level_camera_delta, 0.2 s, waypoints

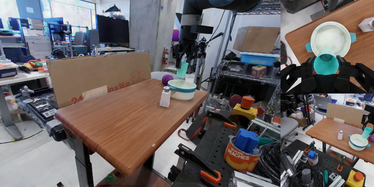R 199 112 633, 0 100 -1, -89 -1 -46, 44. Camera 251, 2 38 92, 100 -6 0

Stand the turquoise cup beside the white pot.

R534496543501507500460
